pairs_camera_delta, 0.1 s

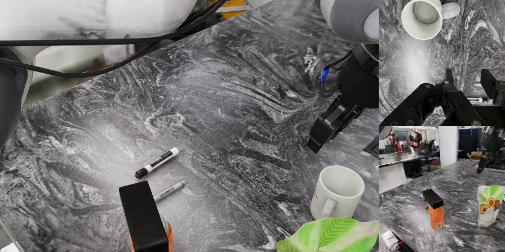R 216 19 622, -18 61 78, -72 46 -52, 42. Camera 650, 0 -76 -65

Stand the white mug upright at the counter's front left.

position x=+76 y=+7 z=+65 rotation rx=-8.6 ry=+0.9 rz=-9.6 grip=+1
